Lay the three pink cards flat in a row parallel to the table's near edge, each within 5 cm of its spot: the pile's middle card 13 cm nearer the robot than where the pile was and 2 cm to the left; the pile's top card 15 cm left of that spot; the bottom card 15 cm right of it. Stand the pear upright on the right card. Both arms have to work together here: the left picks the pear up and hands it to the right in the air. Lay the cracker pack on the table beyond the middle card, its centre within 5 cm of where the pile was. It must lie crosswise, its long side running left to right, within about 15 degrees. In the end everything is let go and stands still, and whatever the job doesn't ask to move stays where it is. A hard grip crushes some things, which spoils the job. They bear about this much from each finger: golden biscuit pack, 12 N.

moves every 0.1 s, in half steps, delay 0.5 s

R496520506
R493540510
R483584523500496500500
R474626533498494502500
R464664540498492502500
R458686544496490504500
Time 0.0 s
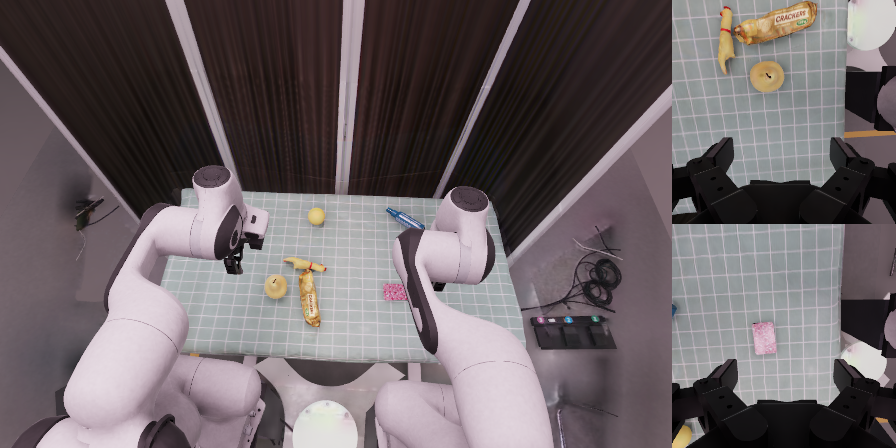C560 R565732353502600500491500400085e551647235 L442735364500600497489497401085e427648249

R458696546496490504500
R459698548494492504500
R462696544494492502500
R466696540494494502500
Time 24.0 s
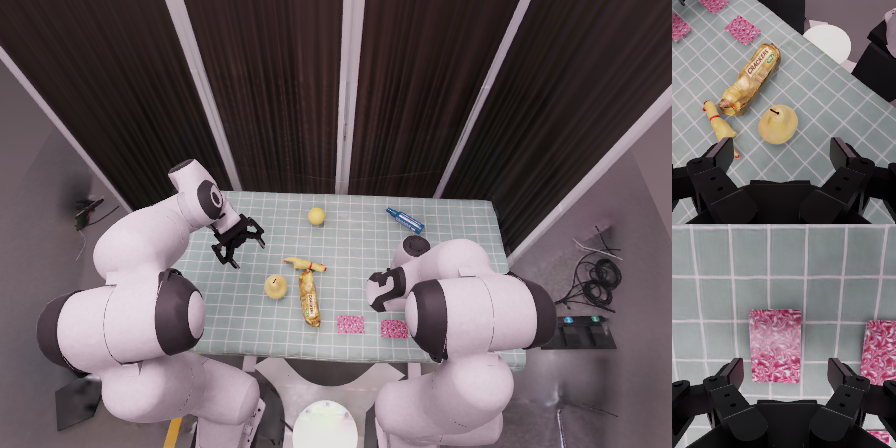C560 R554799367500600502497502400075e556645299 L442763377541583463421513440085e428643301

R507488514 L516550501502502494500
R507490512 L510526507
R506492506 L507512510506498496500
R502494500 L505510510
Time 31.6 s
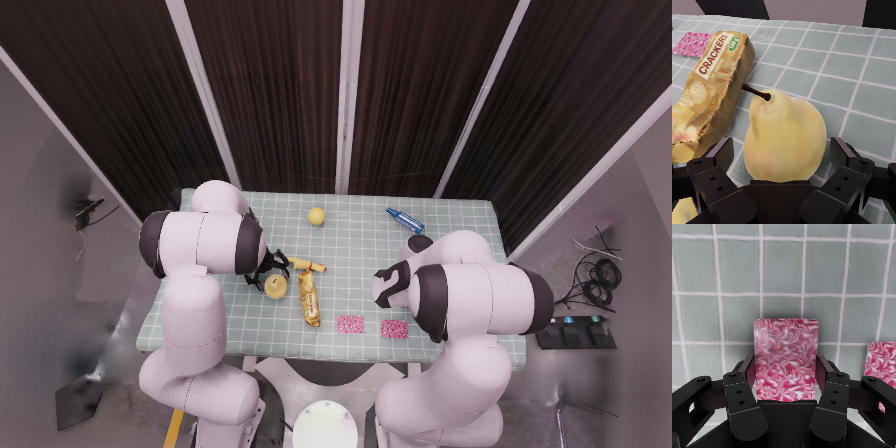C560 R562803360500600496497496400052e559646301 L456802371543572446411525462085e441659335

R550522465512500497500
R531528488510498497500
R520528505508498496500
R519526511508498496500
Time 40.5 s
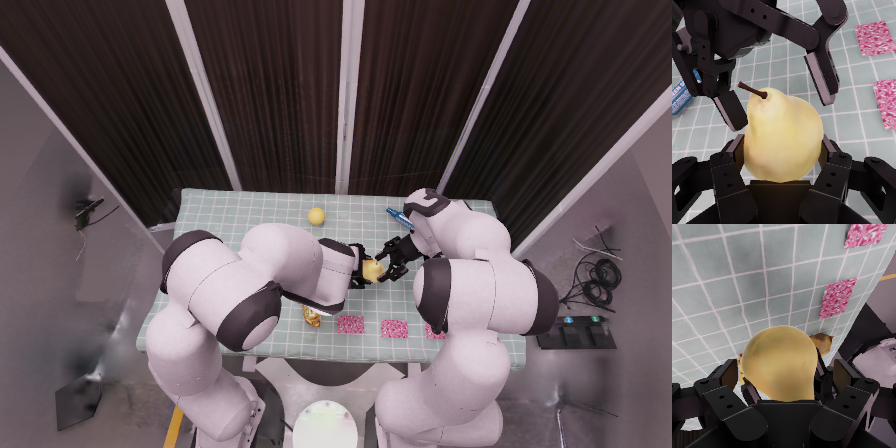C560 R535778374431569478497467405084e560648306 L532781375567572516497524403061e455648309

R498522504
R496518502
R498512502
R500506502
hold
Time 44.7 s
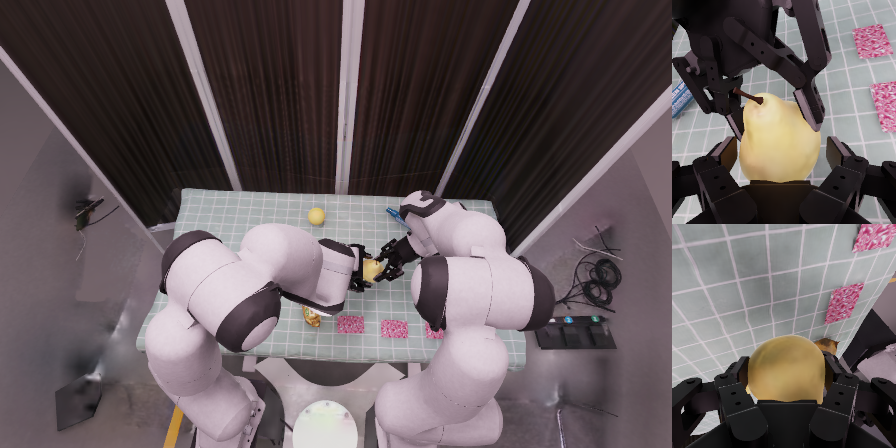C560 R535781375432570479497468405063e560649307 L532781375568572515496524403085e455648309

L492502504
L494502504
L496502502
L486488499
L476476495
L443452485
L414434475
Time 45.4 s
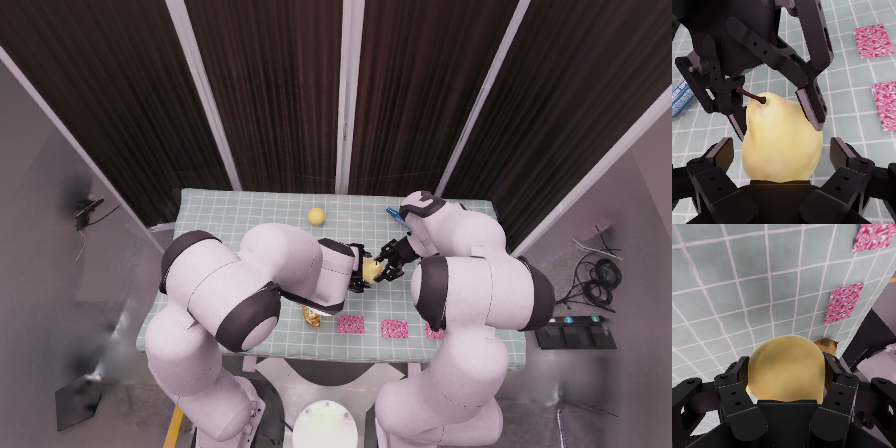C560 R535781374432570479497468405063e560649307 L532781375568572516497524403085e455648309

R517502489 L394436466507524514500
R535502476 L385442456511548525500
R573506448 L395460454514566537500
R608508426 L407478451514576543500
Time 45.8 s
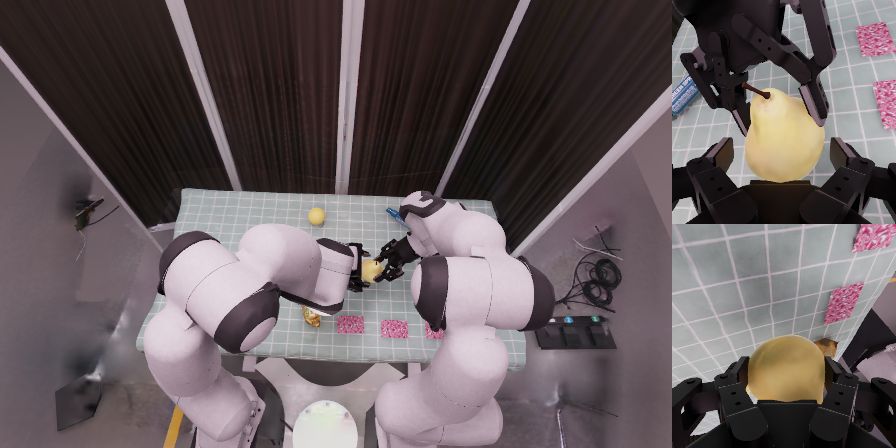C560 R535781374432570479497468405063e560649307 L529779375567572517498524403085e452646306

R639508402 L417494450515582547500
R652504389 L423506452515584549500
R656502381 L421514456515584551500
R654502381 L418516458517582553500
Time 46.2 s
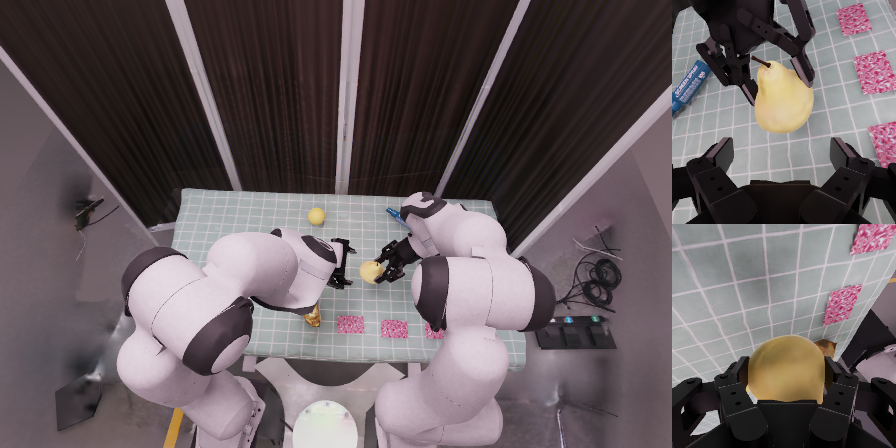C560 R537781372432570479497469405063e561649306 L514772373560579511479529407085e443642297

R650506384 L416520459517582553500
R646512386 L414524461517582553500
R621534403 L418536462515574549500
R598556423 L420546466515564545500
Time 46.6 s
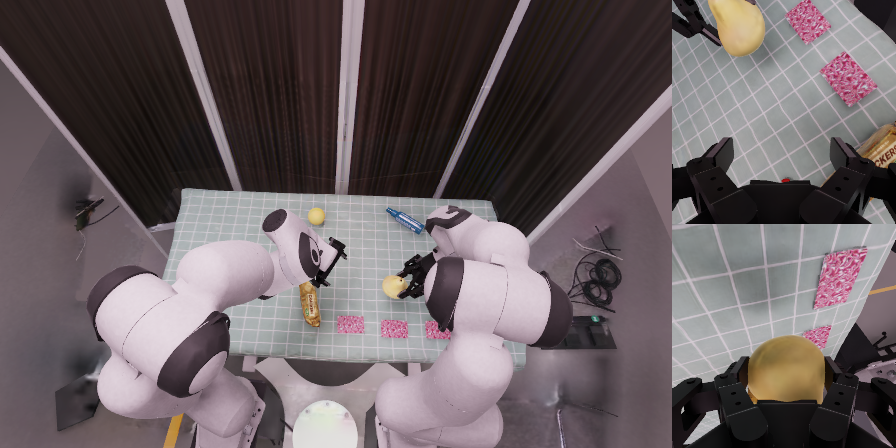C560 R559784358432571480496469405063e566648302 L502771369540592498436527428085e437640290

R561570451496496502490 L440554473508544530500
R538580470494494500490 L459556482503524518500
R525574489494494498490 L476548493502512508500
R520564499494496498490 L486542499502508506500
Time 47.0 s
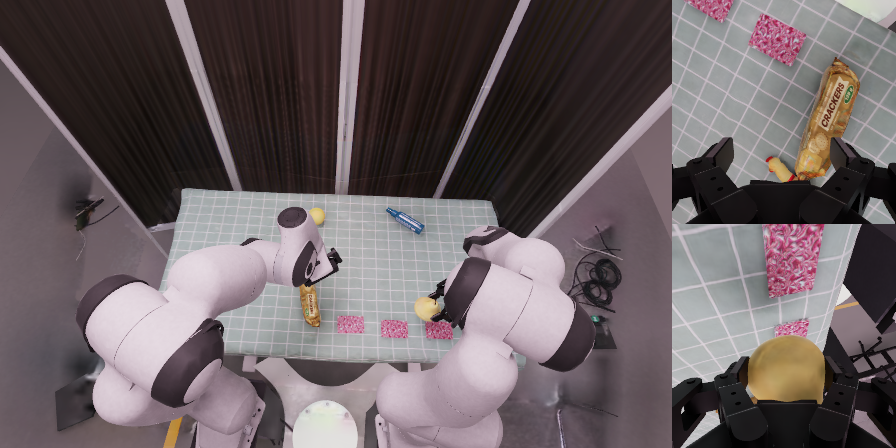C560 R581786342432571482495471405063e572647299 L491774365513599498408512463085e436640288

R518550507 L492532502500508504500
R519540511 L494522502500506504500
R519530511 L496516504500506504500
R519524511 L496514504502506504500
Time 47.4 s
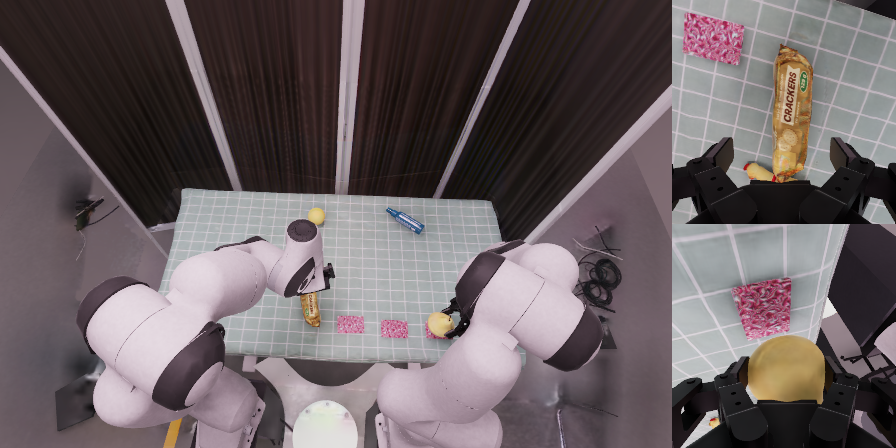C560 R587793334431570481496470405063e577650302 L484780361502600499402502478085e436640288

R517520511 L496514504502506504500
R517518511 L494514504500506504500
R515518509 L496512502
R515518509 L498510502
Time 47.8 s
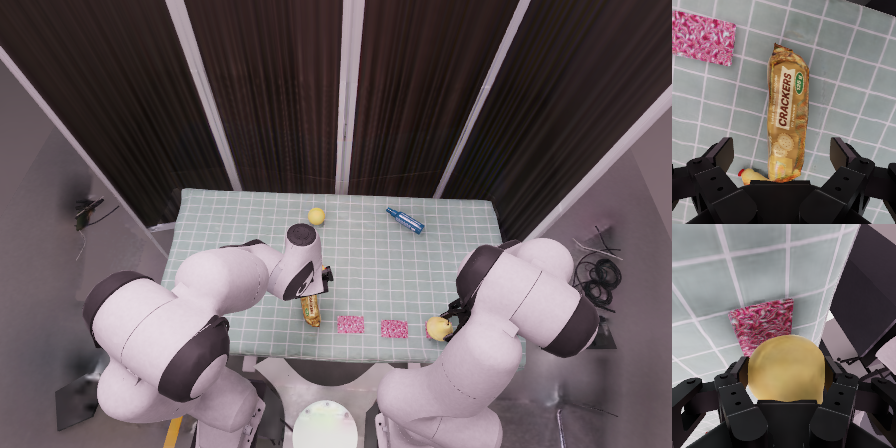C560 R587798334431570480497469405063e578652306 L484782361502600499402501479085e437640290

R512516507 L500506502
R510512505
R506508502 L502498504
L502496504
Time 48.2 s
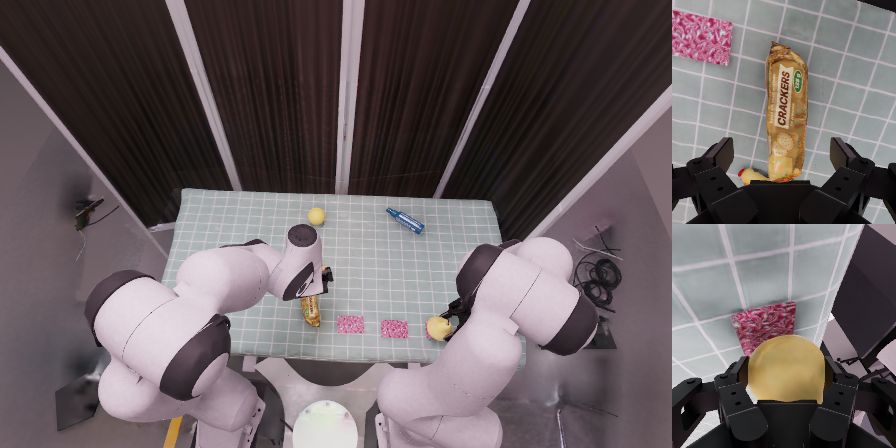C560 R587798334432570480497469405062e579653307 L483783361500600500402500481085e438640290

L502496502
R500494500
R498494500
R498494500
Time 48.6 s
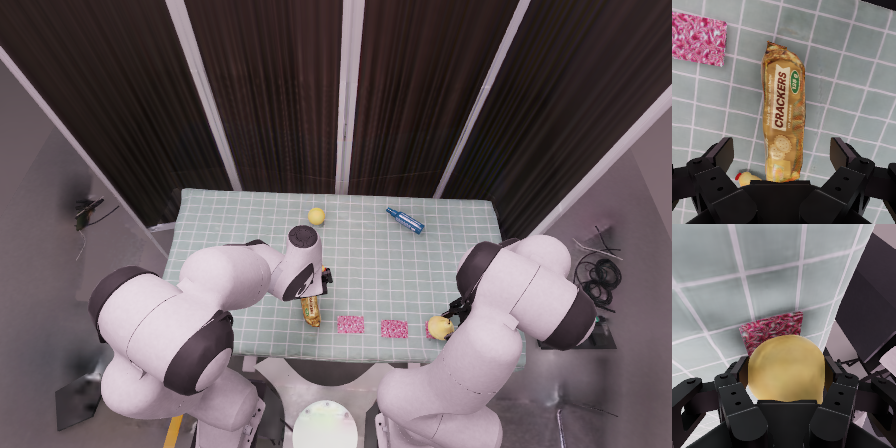C560 R589801335432570479497468405062e580655309 L483784361500600500402500482085e438641291

R498494500
R498494500
R498494500
R498494500
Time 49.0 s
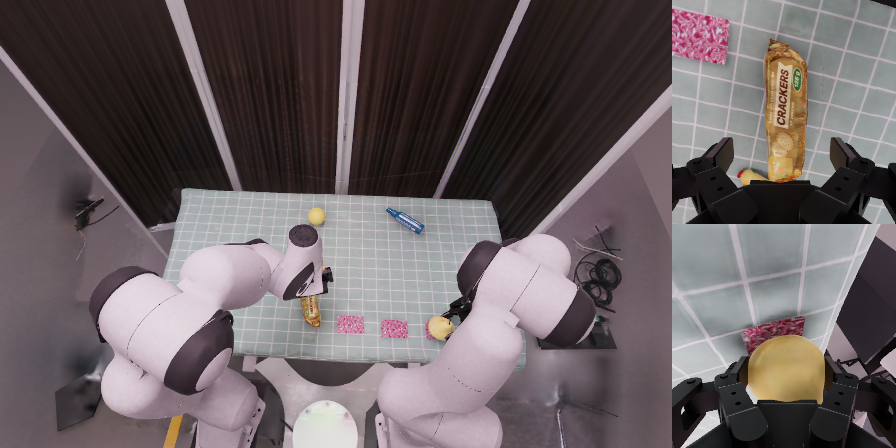C560 R589801335432570479497468405062e580655310 L483784362500600500402500482085e438641292

R498494500
R498494498
R498496498
R496498496
R496498496
R496498494
R496498496
R498498496
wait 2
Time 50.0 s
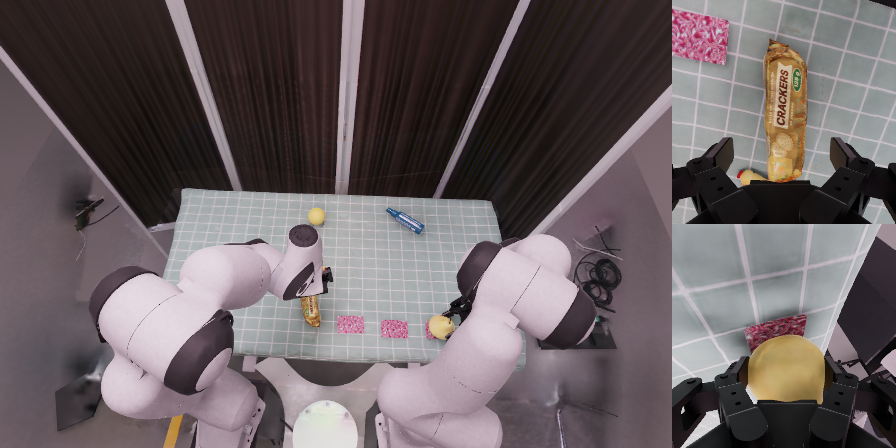C560 R589800336432570479497469405062e580655309 L483784362500600500402500482085e438641292

hold
R500500500500500500522 L500516500
R500500500500500500522 L498534500
R512488503500500500522 L498560498502500500487
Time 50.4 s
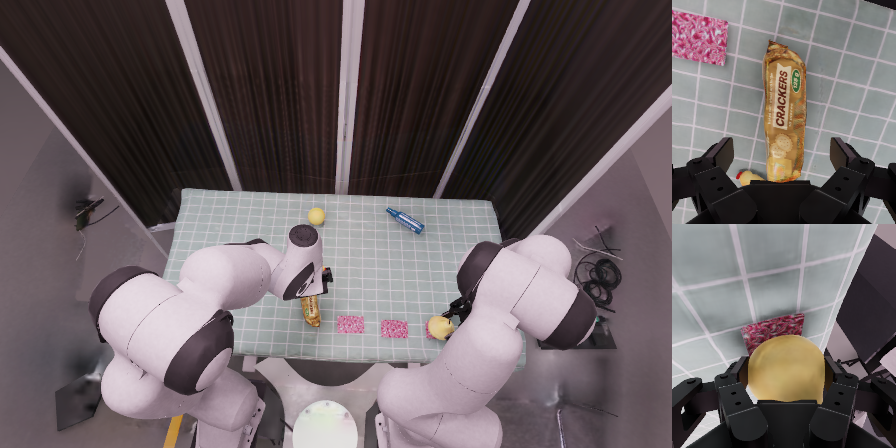C560 R589800335432570479497469405062e580655309 L483784361500600499402500482085e438641292

R524476507500500500514 L498582500502500500487
R549452513500498500505 L500588502502500498491
R571430520 L500582504
R587410521 L500566506
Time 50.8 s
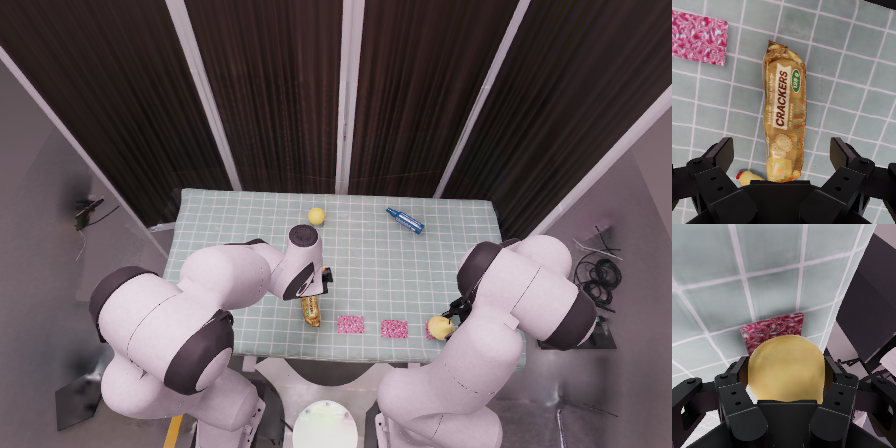C560 R589800335432570479496469405070e580654309 L483784361499600499402499482085e439641293

R593400519 L502550508
R591392507 L503536512
R584390495 L505528514
R570402490494500498500 L503520514
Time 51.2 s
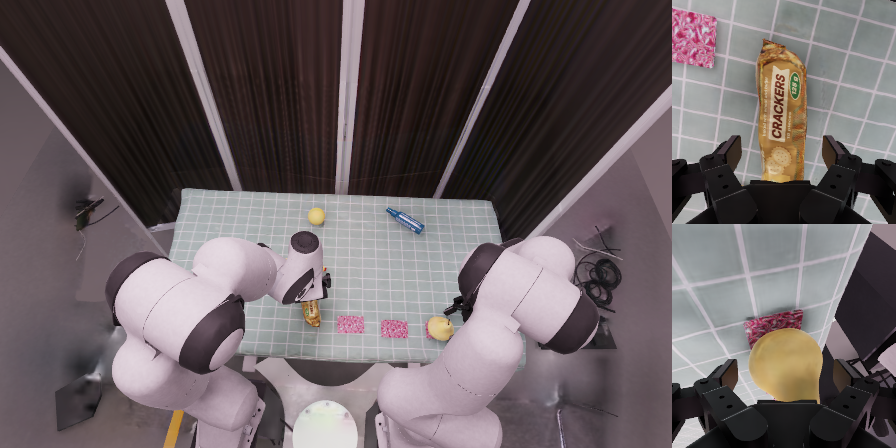C560 R593796336432570480497470405084e580653306 L483794360499600499402498482072e442643300

R557414489494500498500 L503514514
R540440490494500498500 L501512514
R528462492494498498500 L501510512
R516482495492498500500 L501510512
